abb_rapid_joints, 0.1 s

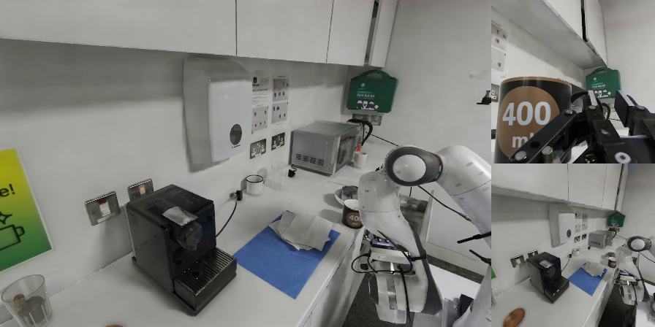R joints -4 48 18 -150 -95 39 21, 159 343 59, 72 38 57, 49 -87 -3, 25. Camera -785 232 600, 71 60 -36, 65 -76 0
MoveAbsJ [-3.5,48.4,17.8,-149.6,-94.7,38.9,21.5], vmax, fine, tool0;
g_MoveTo 25.4;

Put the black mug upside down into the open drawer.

MoveAbsJ [-3.3,51.6,17.0,-148.1,-94.8,38.5,21.5], vmax, fine, tool0;
g_MoveTo 25.0;
